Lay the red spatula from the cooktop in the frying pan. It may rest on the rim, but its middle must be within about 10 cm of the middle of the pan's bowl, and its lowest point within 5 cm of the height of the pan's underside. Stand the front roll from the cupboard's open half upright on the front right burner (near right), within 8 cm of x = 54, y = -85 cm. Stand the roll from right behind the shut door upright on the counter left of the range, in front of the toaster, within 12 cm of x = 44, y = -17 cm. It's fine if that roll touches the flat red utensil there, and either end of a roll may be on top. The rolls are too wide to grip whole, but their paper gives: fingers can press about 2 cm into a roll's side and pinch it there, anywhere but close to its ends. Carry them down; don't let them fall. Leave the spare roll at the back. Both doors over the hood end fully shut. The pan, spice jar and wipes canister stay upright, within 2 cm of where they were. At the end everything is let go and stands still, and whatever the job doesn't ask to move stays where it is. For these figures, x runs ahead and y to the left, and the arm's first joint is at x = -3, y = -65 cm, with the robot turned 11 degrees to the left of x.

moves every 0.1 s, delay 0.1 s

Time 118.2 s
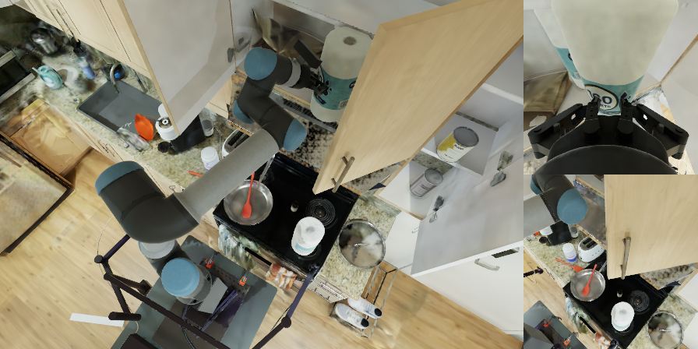C563 R549672422568562539550500413037

R483501490
R484501491
R486502492
R489502494
R488499493
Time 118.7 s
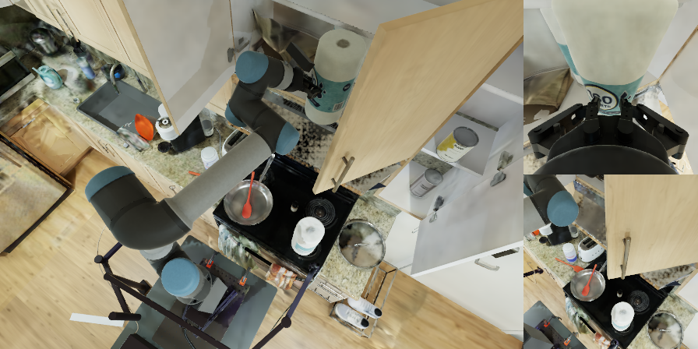C563 R544672419568562539550500413037

R486496492
R484493491
R483492490
R484492491
R488495493
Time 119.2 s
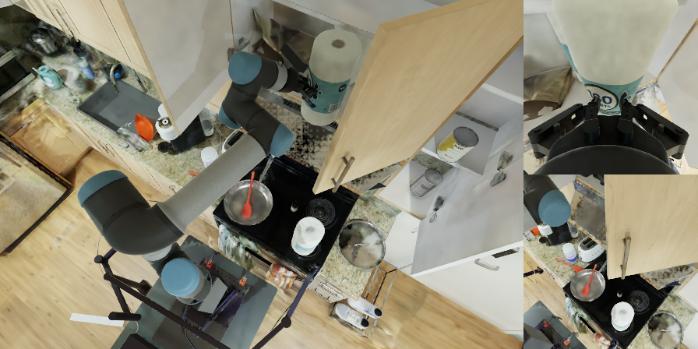C563 R540670416569561539550500413037

R492497495
R495500497
R497501499
R498502500
R499503500
